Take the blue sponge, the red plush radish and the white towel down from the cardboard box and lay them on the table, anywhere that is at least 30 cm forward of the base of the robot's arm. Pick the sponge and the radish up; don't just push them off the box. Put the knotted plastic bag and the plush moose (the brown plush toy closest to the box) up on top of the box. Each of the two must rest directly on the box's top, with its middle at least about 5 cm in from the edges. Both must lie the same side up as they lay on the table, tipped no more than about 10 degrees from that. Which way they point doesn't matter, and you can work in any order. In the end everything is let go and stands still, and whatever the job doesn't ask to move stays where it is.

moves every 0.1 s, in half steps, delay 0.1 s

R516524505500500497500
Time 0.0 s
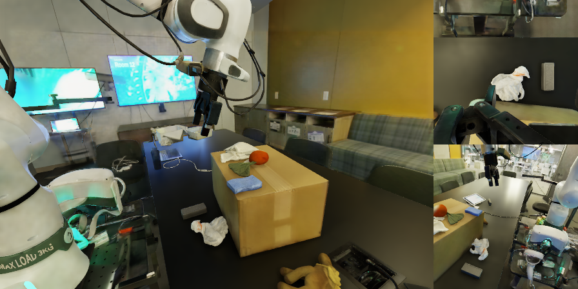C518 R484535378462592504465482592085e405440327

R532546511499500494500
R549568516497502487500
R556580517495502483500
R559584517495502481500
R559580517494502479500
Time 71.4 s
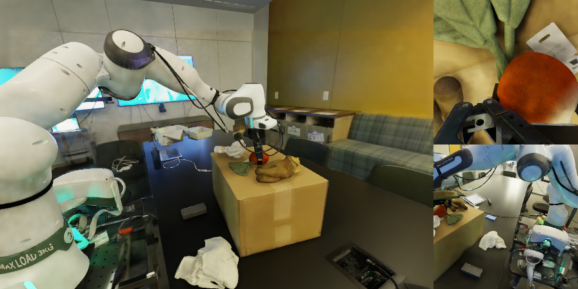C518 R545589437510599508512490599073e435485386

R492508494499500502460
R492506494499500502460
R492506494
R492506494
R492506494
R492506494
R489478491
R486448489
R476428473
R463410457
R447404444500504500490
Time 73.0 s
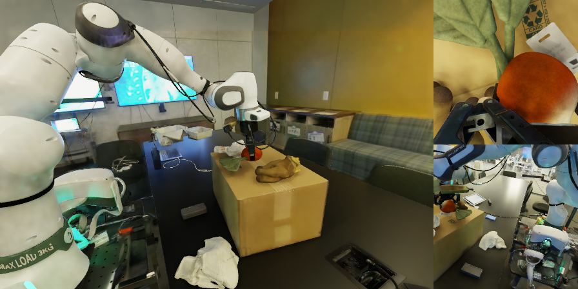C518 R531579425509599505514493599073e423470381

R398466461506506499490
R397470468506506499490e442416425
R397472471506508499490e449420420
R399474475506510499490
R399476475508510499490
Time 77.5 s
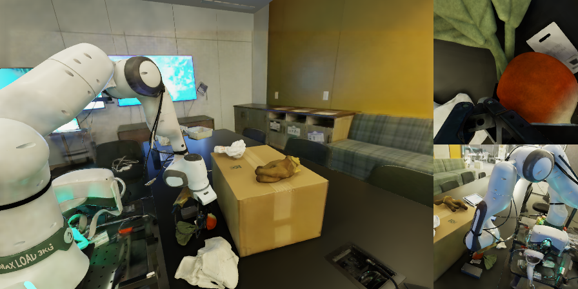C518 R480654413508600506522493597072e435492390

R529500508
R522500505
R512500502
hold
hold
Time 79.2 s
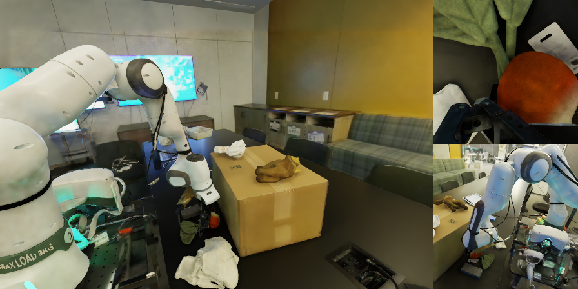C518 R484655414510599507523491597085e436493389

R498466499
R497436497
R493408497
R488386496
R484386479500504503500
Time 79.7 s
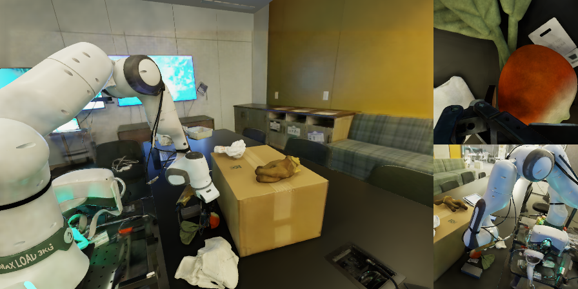C518 R485648413512599506522491597085e433489389

R482392462497510503500
R486414435497514503500
R491436416496518502500
R496454404496518502500
R505464401496520499500
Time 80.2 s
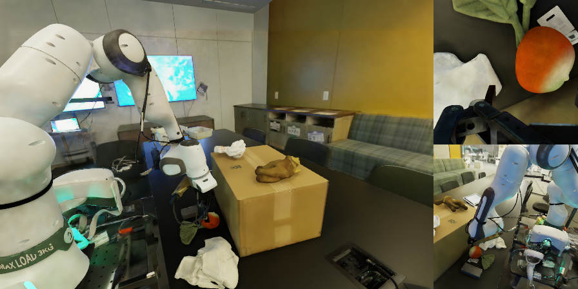C518 R485636403515599503527494596085e428478385

R511472404498518499500
R513476408500516497500e563470435
R515480412501514496500
R519480413503514497500
R517480441504510498500
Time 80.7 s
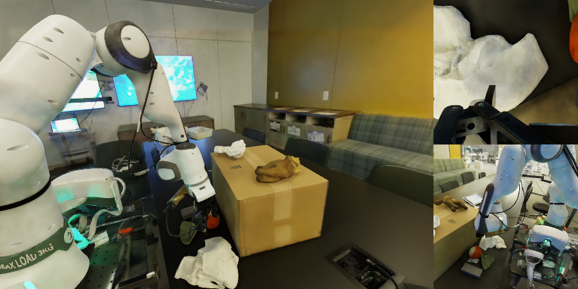C518 R487635384518598496537497593085e438475376

R520482447504508498500
R519484454503506497500
R513488459503504497500
R506490471
R505496475
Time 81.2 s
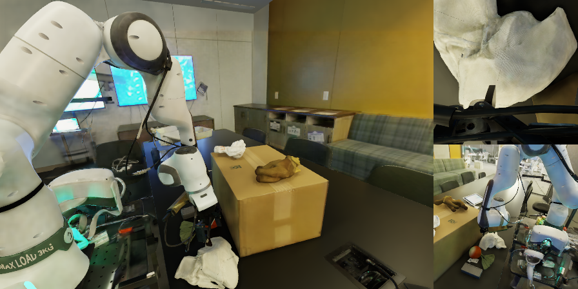C518 R490634373519598496540496592085e451475363

R505498478504506498500
R505500481504506498500e509496479
R505502481503506500500e507496485
R502502481503506500500
R504502483
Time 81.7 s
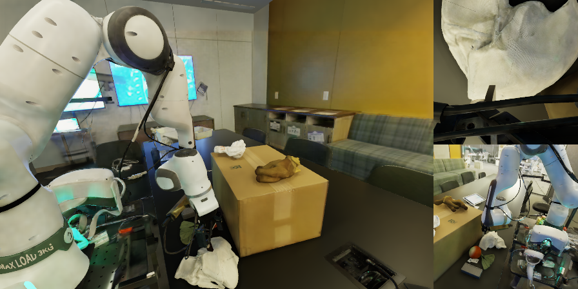C518 R491635369520598496541496591085e455475358

R507502482501506498500
R507504482503506500500e506500489
R504504488
R502502491
R499502494
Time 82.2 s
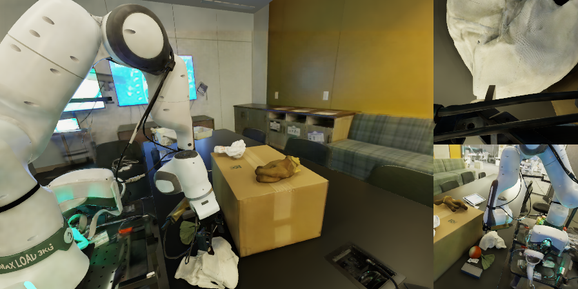C518 R492635367520598496541495591085e456475356

hold
R503500497
R503500497
R503500497
hold
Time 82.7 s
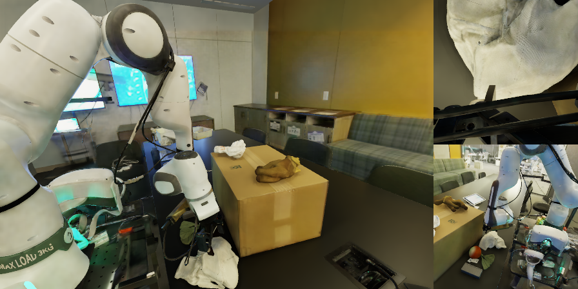C518 R492635366520598496542495591085e456475356

hold
hold
hold
hold
R503516500
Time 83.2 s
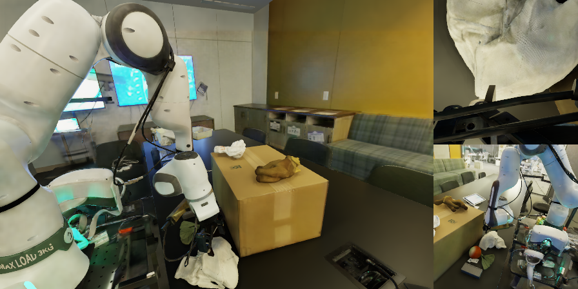C518 R492635366520598496543495590085e456476356

R506532499
R507536498
R510544498
R516544500
R517542504e522542510
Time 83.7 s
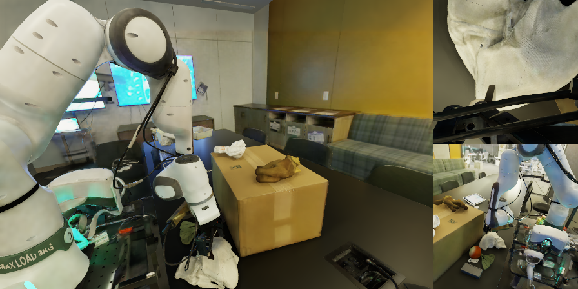C518 R492639365519598496543495590085e458478356

R516538505e518540512
R516534503
R513526503
R515524504
R513526506
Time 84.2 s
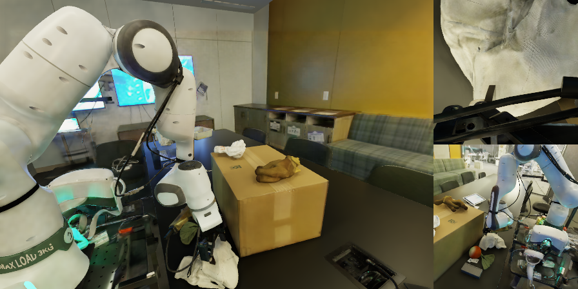C518 R493644365519598497543495590085e461482356

R515526504
R513522503
R513518503e503520515
R513514503e501516514
R510510503
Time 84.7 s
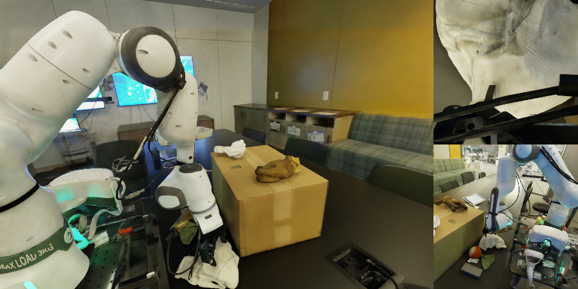C518 R494646365519598497543494590085e462484356

R506508505
R506508505
R506508505
R506508505
R507506503
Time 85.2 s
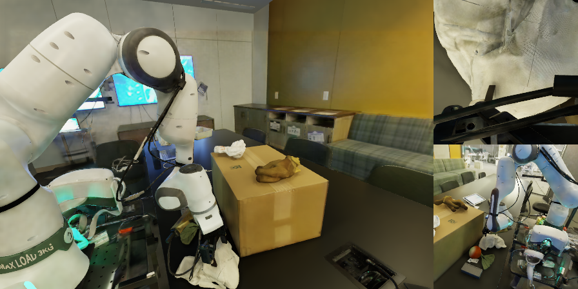C518 R494646365519598496543495590085e461485357

R507504503
R506502502
R506502502
R505500504
R503500503
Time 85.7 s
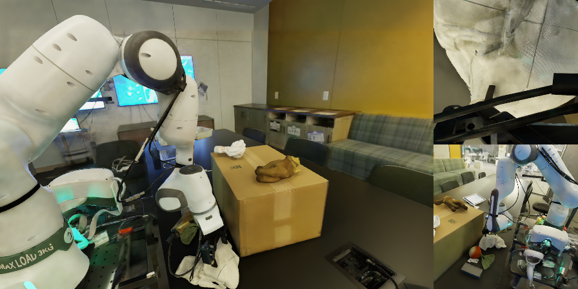C518 R494647365520598496543495590085e462486358

R503500503
hold
hold
hold
hold
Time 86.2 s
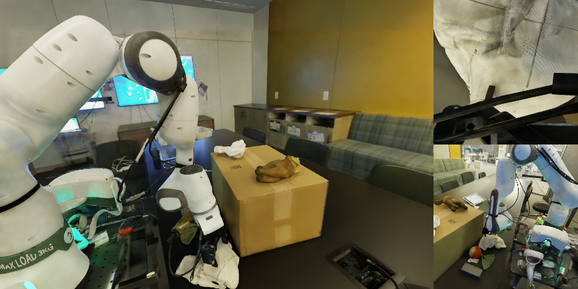C518 R495647366520598496543495590085e462486358

hold
hold
hold
hold
hold
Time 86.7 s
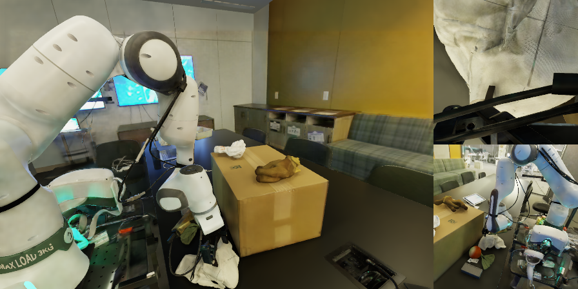C518 R495647366520598496543494590085e462486358

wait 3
R497498500500498500460
R497498500500498500460
R499498502500498500460
R503498505500500500460
R503500505500500500460
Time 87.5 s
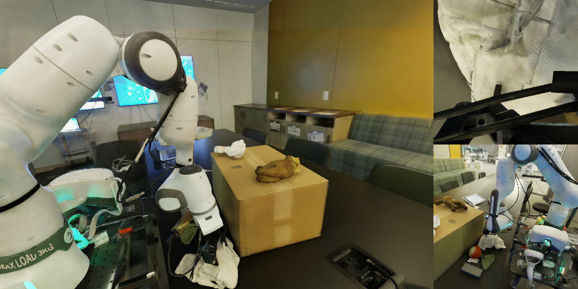C518 R494647365520598496543495590072e462486358

R503500505500500500460
R503500505500500500460
R503500505
R503500505
R503500505
R503500505
R498474506
R492448507
R495432491502488501490
R495424475500474503460
